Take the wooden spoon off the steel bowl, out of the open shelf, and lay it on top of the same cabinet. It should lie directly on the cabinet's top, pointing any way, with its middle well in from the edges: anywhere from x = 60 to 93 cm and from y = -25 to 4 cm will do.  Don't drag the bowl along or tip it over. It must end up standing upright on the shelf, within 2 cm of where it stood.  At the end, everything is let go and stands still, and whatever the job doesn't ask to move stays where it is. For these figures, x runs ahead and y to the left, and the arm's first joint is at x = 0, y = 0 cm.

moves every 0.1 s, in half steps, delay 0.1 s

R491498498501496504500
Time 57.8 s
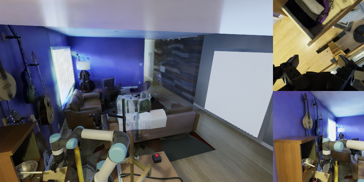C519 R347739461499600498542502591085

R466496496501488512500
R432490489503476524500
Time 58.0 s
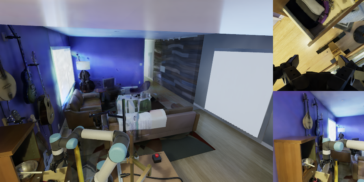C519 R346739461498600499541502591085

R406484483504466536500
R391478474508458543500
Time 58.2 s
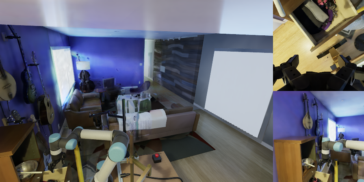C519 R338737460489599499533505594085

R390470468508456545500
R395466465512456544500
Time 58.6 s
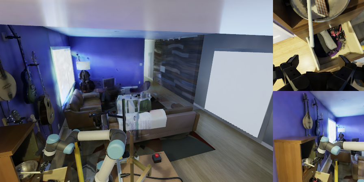C519 R318731455461592498505504600085

R460482478506480519500
R485496489504490507500
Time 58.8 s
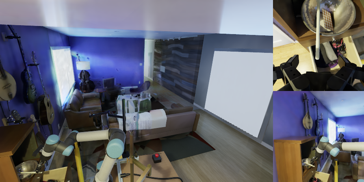C519 R313728452453588497497502600085

R499506496
R501506498
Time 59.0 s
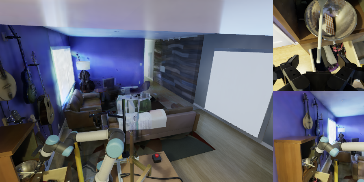C519 R311727451450586497493500600085

R502506500
R502506500
R502506500
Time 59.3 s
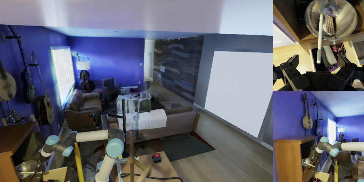C519 R311727451450586497493500600085

hold
hold
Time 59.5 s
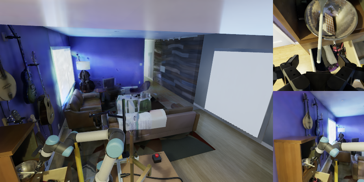C519 R311727451450586497493500600085

hold
R492510500500502500489
R484518502500506500489
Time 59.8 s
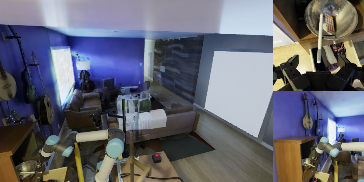C519 R311727451450586497493500600085

R486516501500504500489
R486518501500504498488
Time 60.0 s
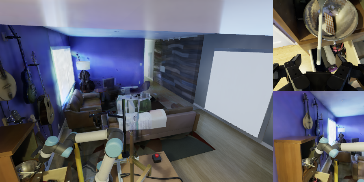C519 R310729451450586497494500600075

R484520500500504498489
R486516501500506500489
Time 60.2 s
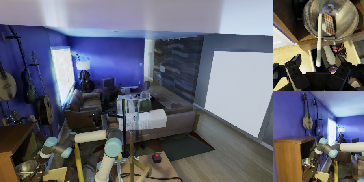C519 R308731451450587498496500600068

R488516501500504502489
R486520501500504500489
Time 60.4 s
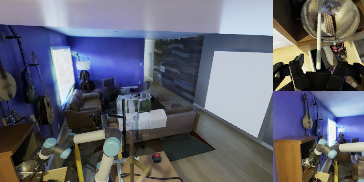C519 R307732451450587499497500600063

R488518501500504500489
R488516501500502500488
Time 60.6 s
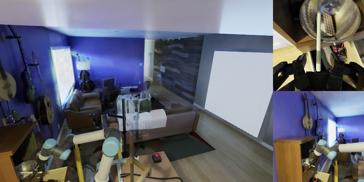C519 R306734451450587499498500600052

R487518499500500500489
R487516499500500500489
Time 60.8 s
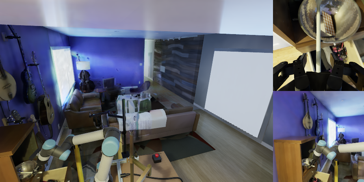C519 R305736451450587500499500600046

R490516500500500500488
R492516500500500500489
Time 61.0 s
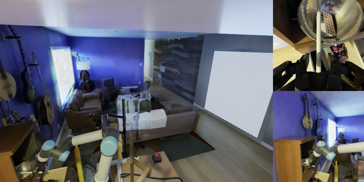C519 R304737451450587500499500600041

R494514499500500500460
R496506501500500500470
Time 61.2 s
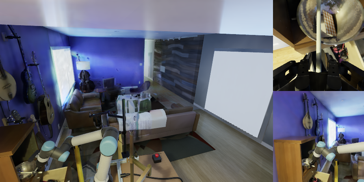C519 R303739451451587500499500600030

R498502500500500500471
R498502500500500500485
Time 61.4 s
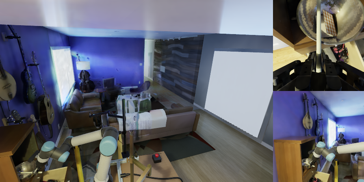C519 R303739451450587500499500600013

R498500500498500500489
R498500500500500500489
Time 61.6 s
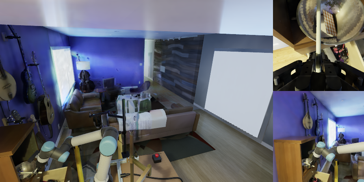C519 R303739451450587499499500600011

R500496500500500500489
R500492500
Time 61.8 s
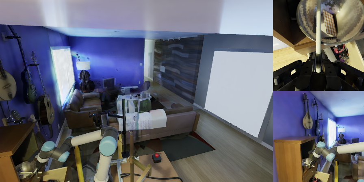C519 R303739451450587499499500600011

R504476501
R504462501
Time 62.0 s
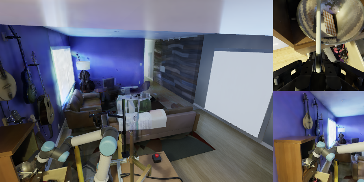C519 R303739451451587500499500600011

R513452501
R518454500
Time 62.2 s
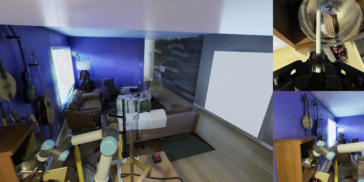C519 R304735451451587500499500600011

R515470501
R506484501
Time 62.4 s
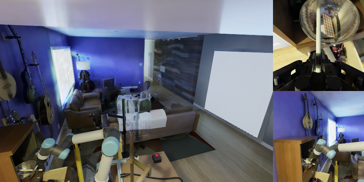C519 R305732451451587500499500600011

R500494500
R500494500
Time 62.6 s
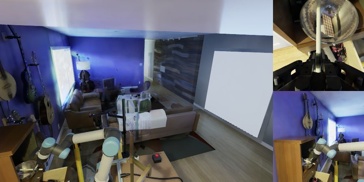C519 R306731451451587500499500600011

R498494500
R500494500
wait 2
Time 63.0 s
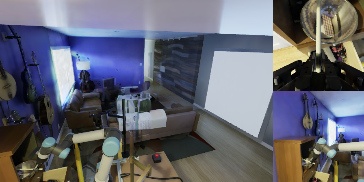C519 R306731451450587499499500600011

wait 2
R510488518500496500490
R521474536500494500490
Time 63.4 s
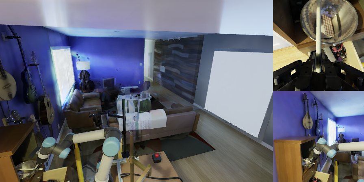C519 R306730451450587499499500600011

R538452565500488500490
R549442579500486500490
